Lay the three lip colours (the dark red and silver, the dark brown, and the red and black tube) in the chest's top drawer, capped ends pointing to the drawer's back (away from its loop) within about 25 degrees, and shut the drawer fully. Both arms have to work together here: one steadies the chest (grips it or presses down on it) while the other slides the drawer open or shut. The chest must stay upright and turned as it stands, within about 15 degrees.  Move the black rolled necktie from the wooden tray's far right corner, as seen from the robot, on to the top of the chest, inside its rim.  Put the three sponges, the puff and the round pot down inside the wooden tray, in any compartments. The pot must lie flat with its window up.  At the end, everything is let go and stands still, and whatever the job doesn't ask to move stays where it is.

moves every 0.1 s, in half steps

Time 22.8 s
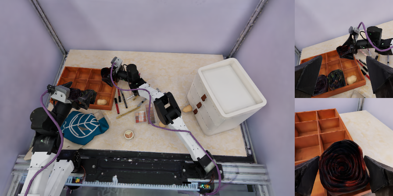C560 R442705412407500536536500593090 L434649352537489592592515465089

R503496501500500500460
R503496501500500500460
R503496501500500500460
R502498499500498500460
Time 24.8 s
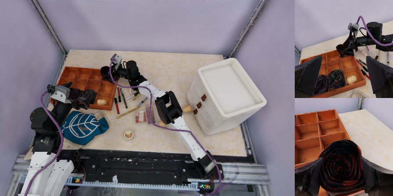C560 R443700413407504537537503593067 L434649352537489592592515465089

R522364499510504507490
R545346497512508508490
R593338491512514508490
R628334491515518509490
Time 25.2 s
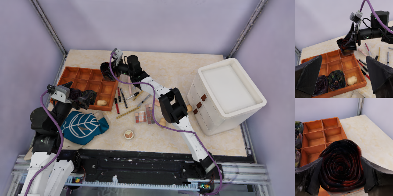C560 R448686409407505537538504593067 L434649352537489592592515465089

R662350500514524507490
R676370507513528505490
R676400498507530501490
R669424486501528497490
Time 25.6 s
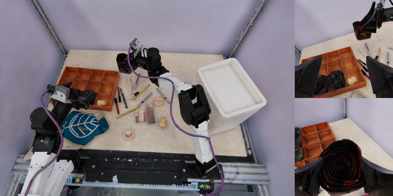C560 R475668408413504549549503587067 L434649352537489592592515465089

R662430476499528498490
R661428472499528498490
R663432469499530498490
R664436464499530498490
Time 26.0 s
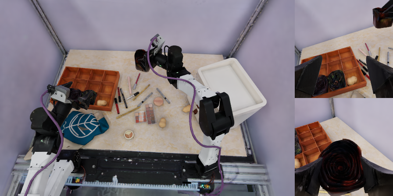C560 R500656402421504561561503579067 L434649352537489592592515465089

R664442460499530498490
R660450457497530499490
R660456455495530498490
R658462451495530498490
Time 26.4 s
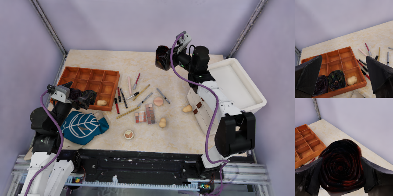C560 R527644396432503573573502568067 L434649352537489592592515465089

R657466449494528501490
R656472448494528501490
R654478447492528501490
R652482447491528504490
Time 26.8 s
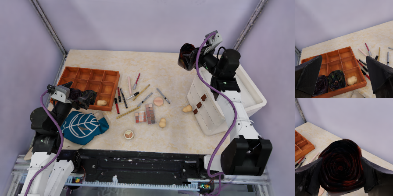C560 R553634387446500584584500554067 L434649352537489592592515465089

R651486446491526504490
R651490446491524504490
R646492450496520502490
R640490455500516500490
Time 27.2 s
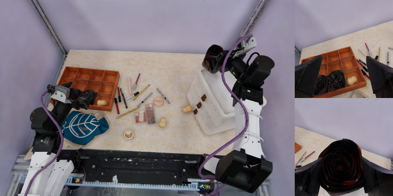C560 R576628379460500591591500540067 L434649352537489592592515465089

R618500465502512499490
R599510471501508497490
R562520487503504497490
R539532500503504497490
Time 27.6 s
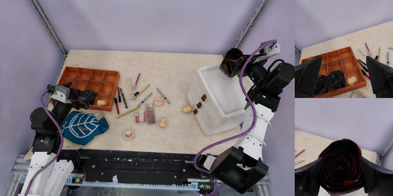C560 R595628373468498595595499532067 L434649352537489592592515465089

R521542508
R516544511
R516536511
R515532509
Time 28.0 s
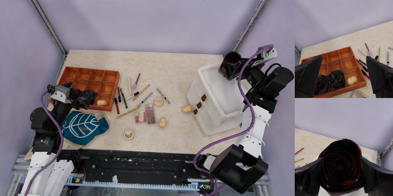C560 R595633373468499595595499532067 L434649352537489592592515465089

R515532509
R515534509
R514534507
R514534507
